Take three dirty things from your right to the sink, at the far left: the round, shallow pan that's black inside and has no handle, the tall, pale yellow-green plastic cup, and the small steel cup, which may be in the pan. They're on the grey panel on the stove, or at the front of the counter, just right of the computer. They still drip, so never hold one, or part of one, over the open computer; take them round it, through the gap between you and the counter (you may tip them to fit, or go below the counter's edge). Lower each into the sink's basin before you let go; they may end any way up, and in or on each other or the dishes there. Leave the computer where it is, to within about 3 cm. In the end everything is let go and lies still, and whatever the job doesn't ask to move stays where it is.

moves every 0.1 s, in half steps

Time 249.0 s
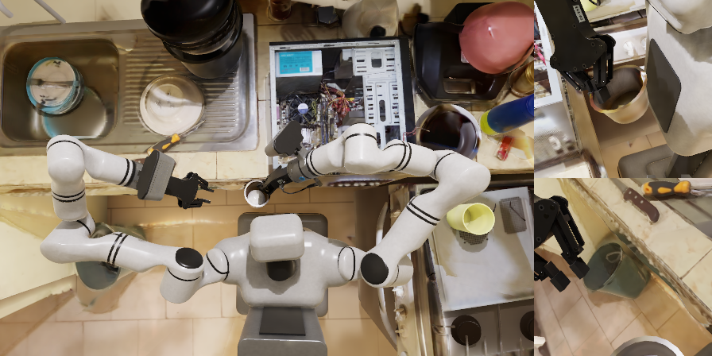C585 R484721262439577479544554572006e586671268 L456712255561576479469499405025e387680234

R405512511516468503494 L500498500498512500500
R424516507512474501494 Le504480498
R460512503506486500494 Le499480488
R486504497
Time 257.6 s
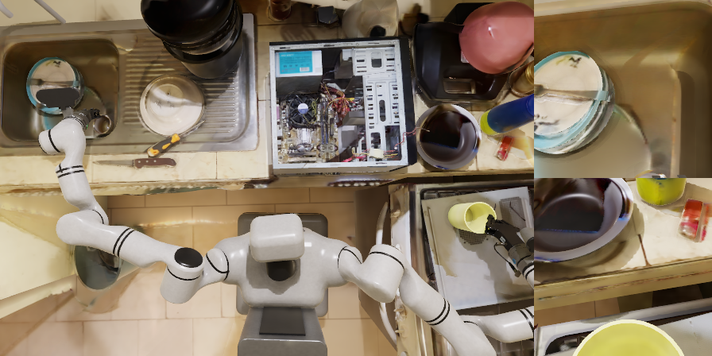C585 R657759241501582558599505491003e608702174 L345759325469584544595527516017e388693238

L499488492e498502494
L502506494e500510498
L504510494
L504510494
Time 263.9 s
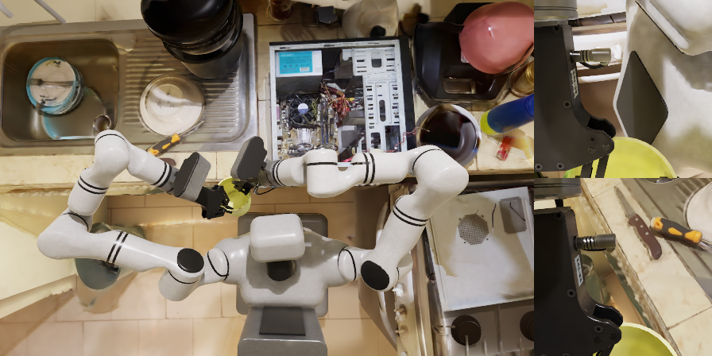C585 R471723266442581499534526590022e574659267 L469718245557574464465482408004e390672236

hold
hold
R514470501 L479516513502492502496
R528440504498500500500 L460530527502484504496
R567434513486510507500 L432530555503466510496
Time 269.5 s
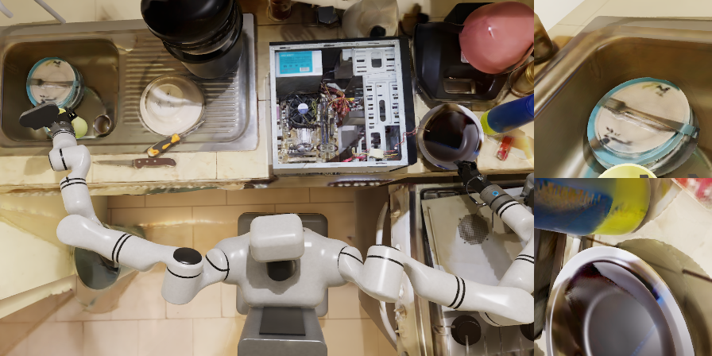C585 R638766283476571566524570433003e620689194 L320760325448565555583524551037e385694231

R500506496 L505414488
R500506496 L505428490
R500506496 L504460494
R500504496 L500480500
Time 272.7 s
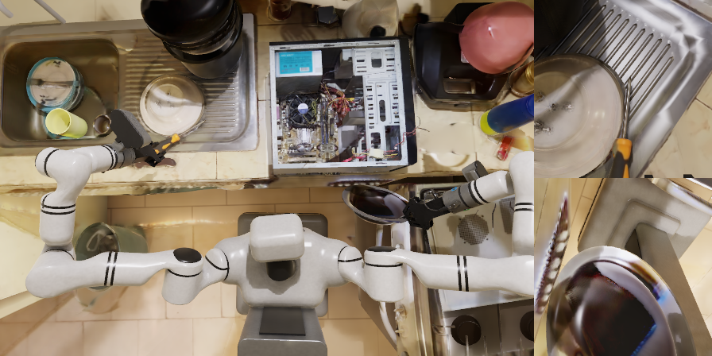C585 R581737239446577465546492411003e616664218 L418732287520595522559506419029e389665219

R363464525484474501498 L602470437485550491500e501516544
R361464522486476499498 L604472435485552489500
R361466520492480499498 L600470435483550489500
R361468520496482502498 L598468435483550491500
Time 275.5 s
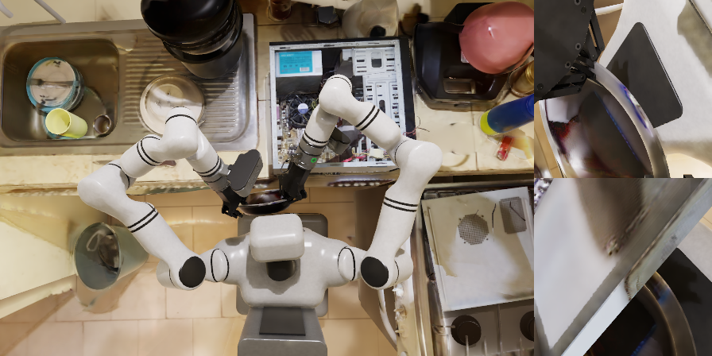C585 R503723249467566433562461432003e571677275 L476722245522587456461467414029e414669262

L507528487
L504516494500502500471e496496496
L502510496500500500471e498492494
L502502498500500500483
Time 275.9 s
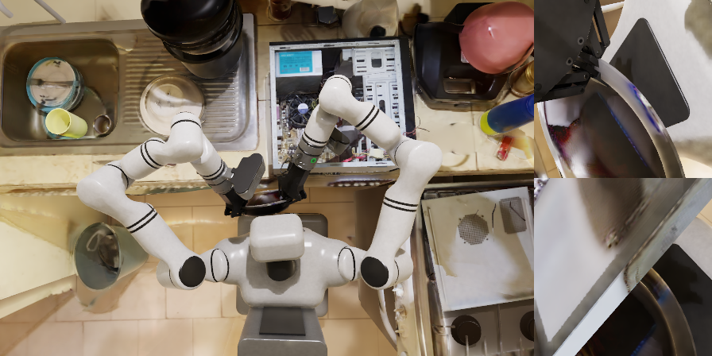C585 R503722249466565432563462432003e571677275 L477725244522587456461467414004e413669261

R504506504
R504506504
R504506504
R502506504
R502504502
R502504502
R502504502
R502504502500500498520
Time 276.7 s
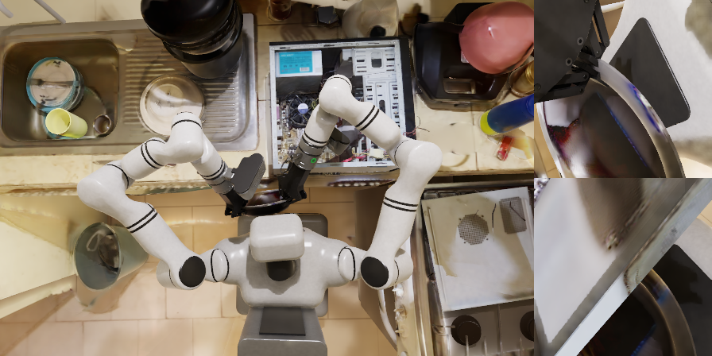C585 R503723249467566432562461432005e571677275 L477725244522587456461466414003e413669261

R502504502500500498519
R500498498500500500514
R498496496 L504500502
R498496498 L504500502
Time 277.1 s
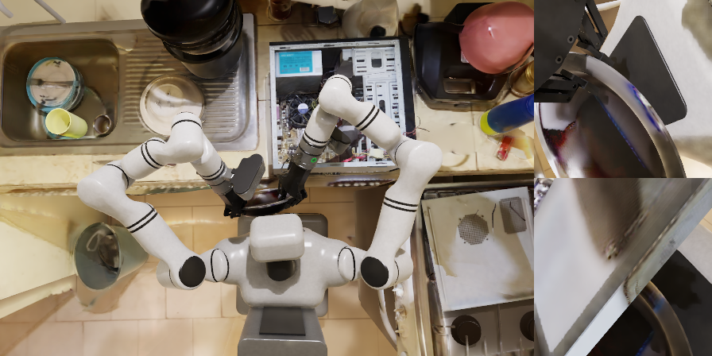C585 R503723250467566433561461431020e571677275 L477725244521587455461466415003e413669261

hold
hold
R515478519
R533458540
R541456543 L470500500502500502497
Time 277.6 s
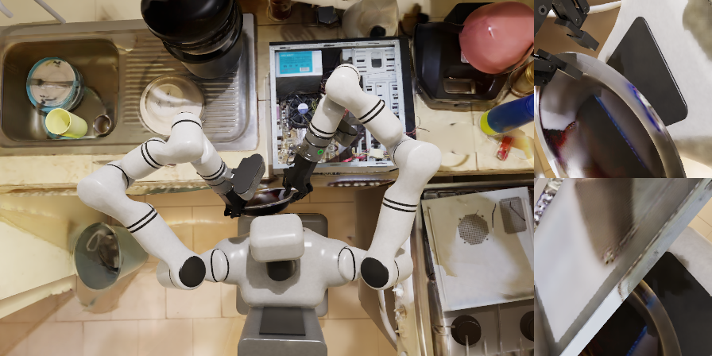C585 R508718254467566432562461432020e570675275 L476725244522587456461466414003e412669260

R545464537 L438500500504502504497
R529482520 L397500511511498515497
R509496507 L375500523518494525497
L367496543528484528497
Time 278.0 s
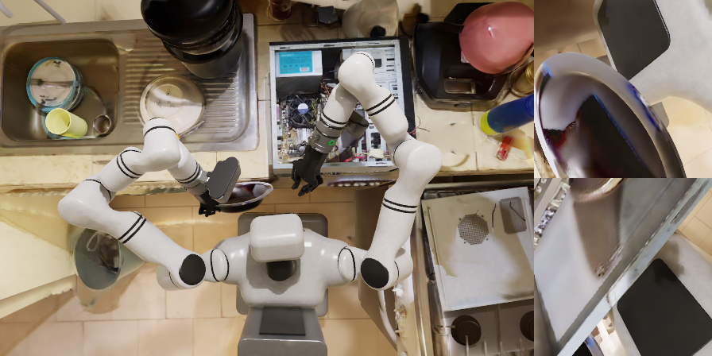C585 R512715258467566433561461432020e569673274 L456725247512593465465471411003e404665252

L370490559534476528497
Re498486496 L373488571538470525497
Re498484494 L375488575538468523497e469458406
L377490579538464523497e478462409
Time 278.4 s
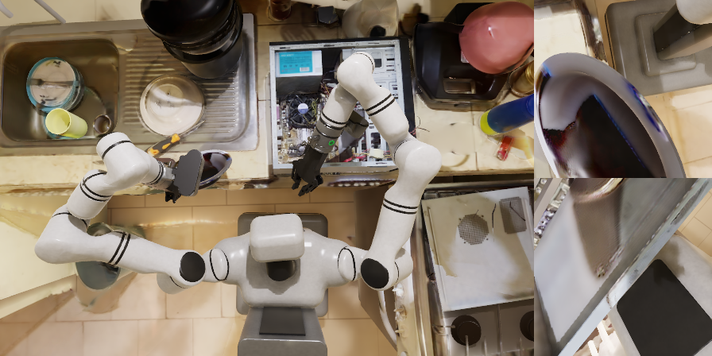C585 R512715258467566433561461432020e569672274 L432724262500600491486491401003e397659236

L379490583538462521497
L379498583533468518497
L377504581529468516497
L377514577523470516497
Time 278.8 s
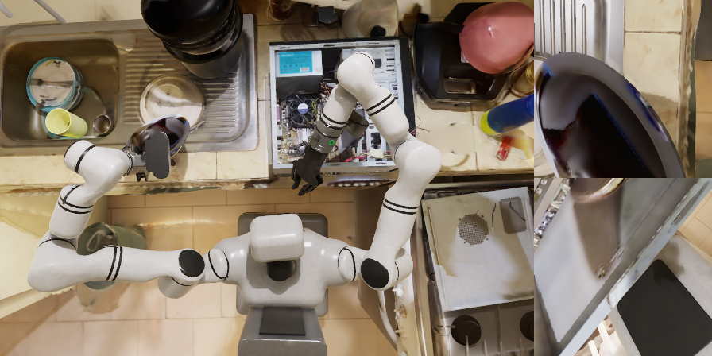C585 R512715258467566433561461431020e569671274 L408724279487598513507514401003e395656225

L379522573519474515497
L383532570515478511497
Re498486494 L385538570513480511497
Re498484494 L387544572509484511497
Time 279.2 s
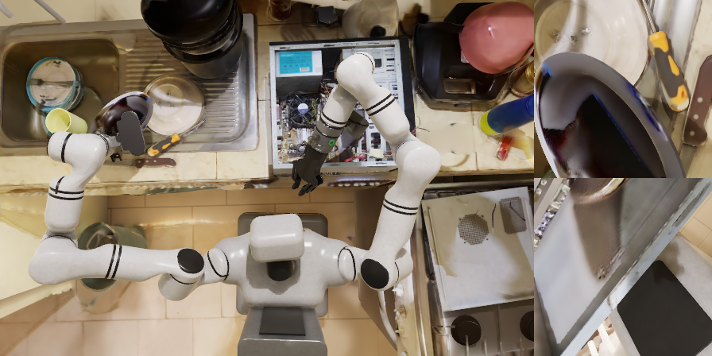C585 R512715258467566432561461432020e569670273 L384730294475595521518526405003e393661227

L391548574507486512497e485560551
L395554575507488514497e490564557
L399560575507492514497
L401564573505494514497
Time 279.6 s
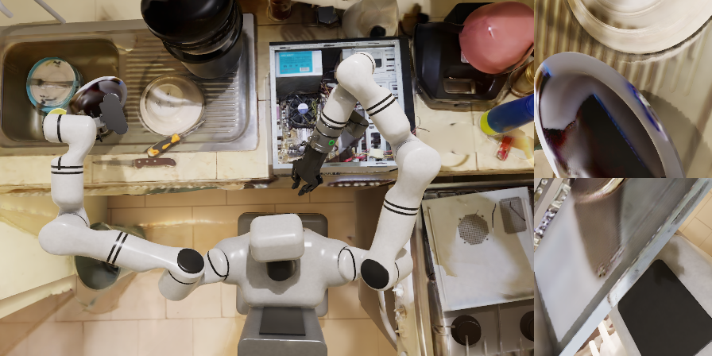C585 R512715258467566433561461431020e569670273 L362740309464590523521532408003e391672238

L403564575507494516497
L411576572505494516497
L417584570505496516497
L436604559505496512497
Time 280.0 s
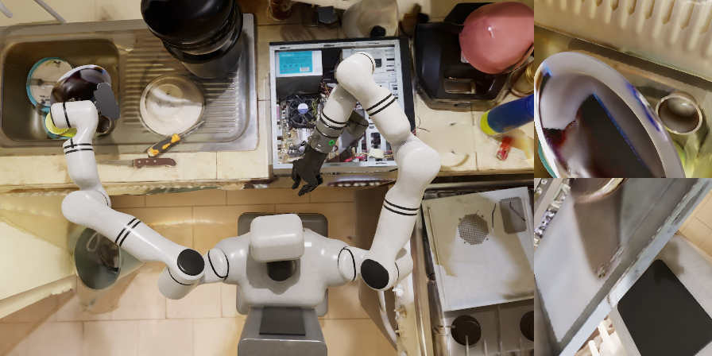C585 R512715258467566433561461431020e569669273 L343755323453584526520539410003e396685250

Re498488496 L449620546503496508497
Re496486496 L473624520
L492616503500498502497
L500592494e510554501
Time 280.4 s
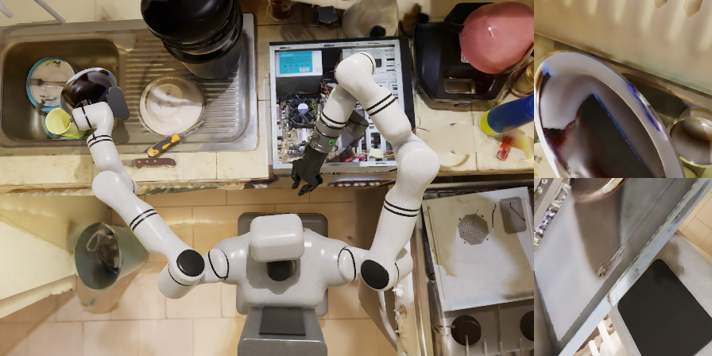C585 R512715258467566433561461431020e568668272 L338777327451583526520540411003e404699259

L493572482
L495548484
L497536488
L496516494
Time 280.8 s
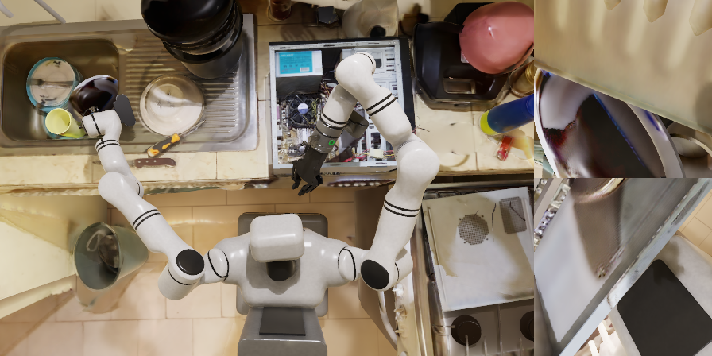C585 R512715258467566433561461431020e568668272 L338786325451583526520540411003e404704258

L496506496
L496498498
L496498498
L496498498
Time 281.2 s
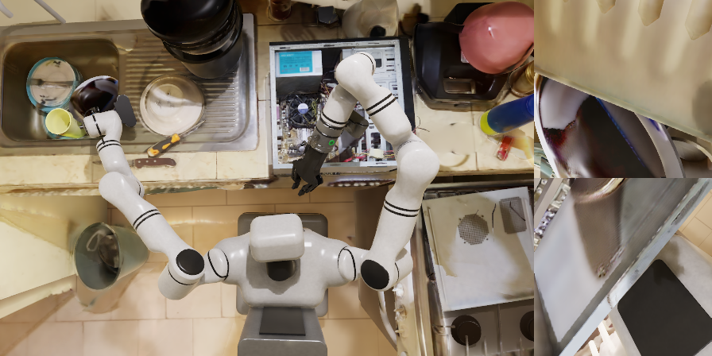C585 R512715258467566433561461431020e568668272 L338787325451583526520540410003e404705258

L494498496
L494498498
L496498498
hold
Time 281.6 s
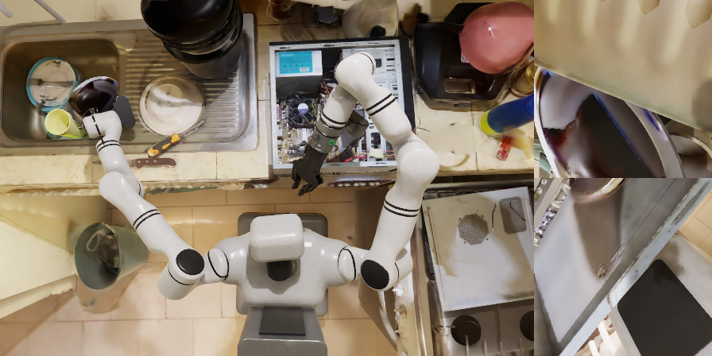C585 R512715258467566433561461431020e568668272 L337787325450583526520540411003e404705258

hold
hold
hold
hold
hold
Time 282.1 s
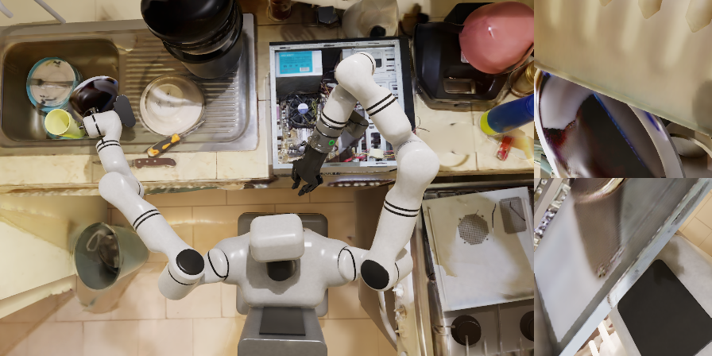C585 R512715258467566433561461431020e568668272 L337787325450583526520540411003e404705258

L500500500500500502519
L500500500500500502519
L502502500500500500515
hold
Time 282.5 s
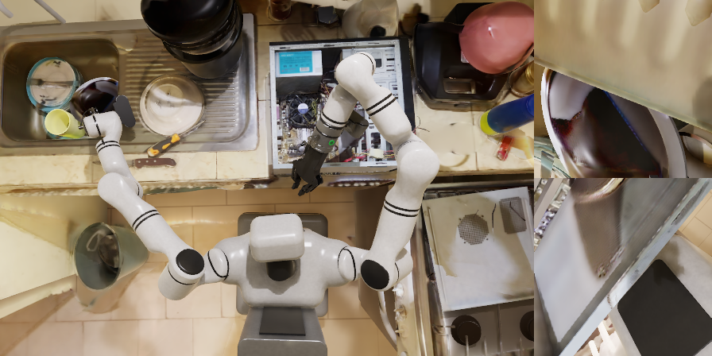C585 R512715258467566433561461431020e568668272 L337786325449582526520540411020e404705257

L504502502
L506502504
L504500502
L506492500
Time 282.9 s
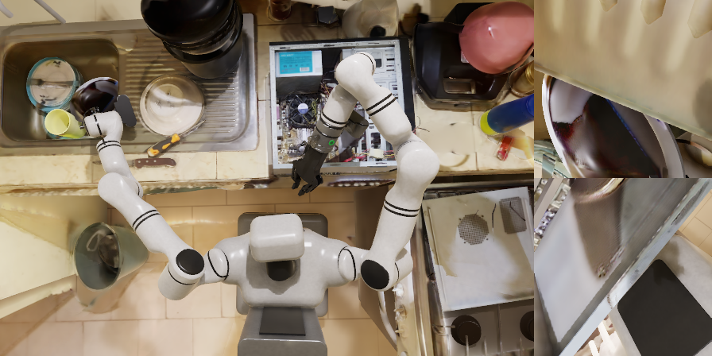C585 R512715258467566433561461431020e568668272 L338787325450582526520540411020e403704257

L504484494
L507454489
L513428485
L509398483
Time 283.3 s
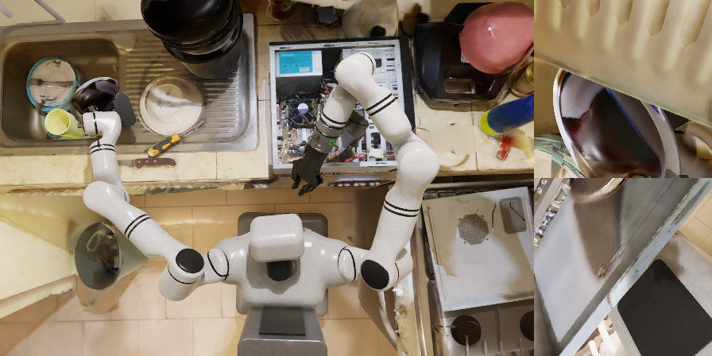C585 R512715258467566433561461431020e568668272 L341777324450583526521540411020e397698252

L507386481
L505390486
L507402487
L507420487
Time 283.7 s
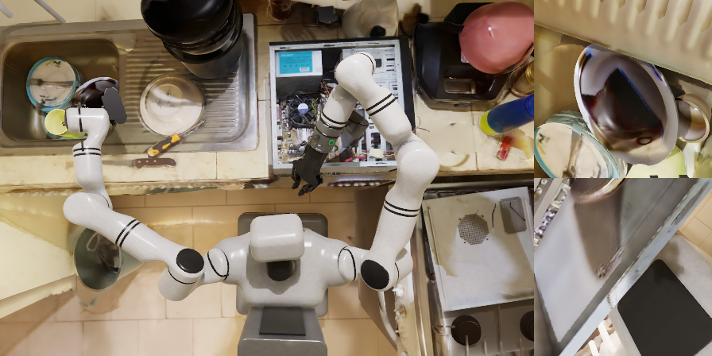C585 R512715258467566433561461431020e568668272 L343758320450583525520540410020e393687247

L507434489
L502464494
L500486500
hold
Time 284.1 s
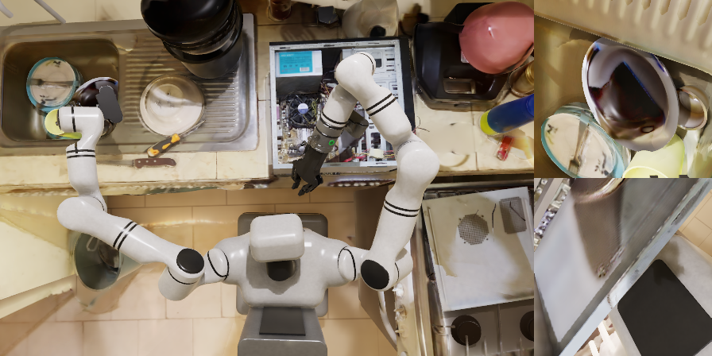C585 R512715258467566433561461431020e568668272 L344751319449582526520540411020e392683245

hold
hold
hold
hold
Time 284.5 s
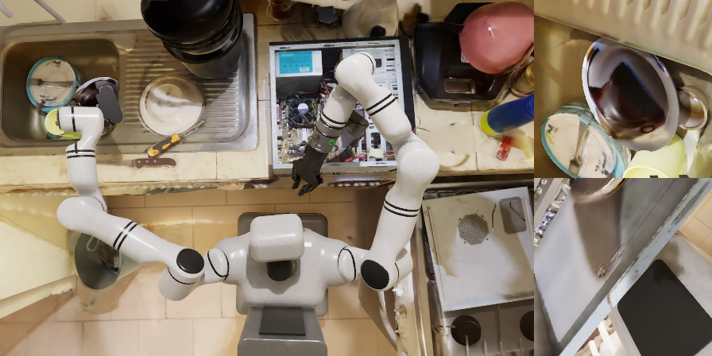C585 R512715258467566433561461431020e568668272 L344751319449582526520540411020e392683245

hold
hold
hold
hold
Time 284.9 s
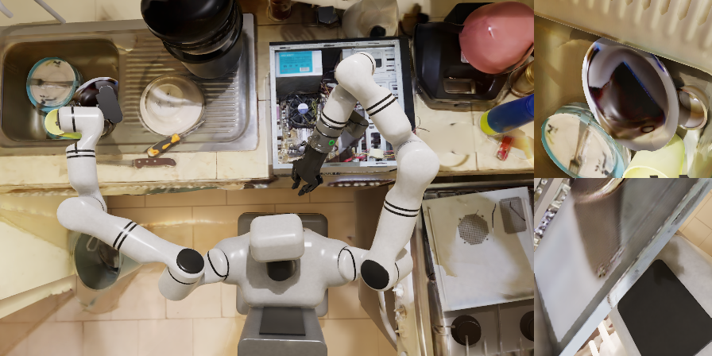C585 R512715258467566433561461431020e568668272 L344751319449582526520540411020e392683245

hold
hold
hold
hold
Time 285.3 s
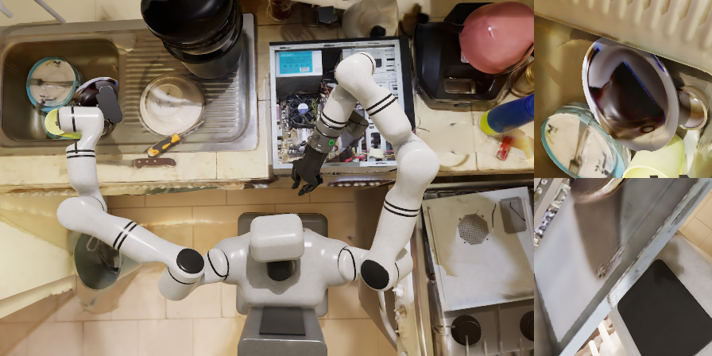C585 R512715258467566433561461431020e568668272 L344751319449582526520540411020e392683245

done
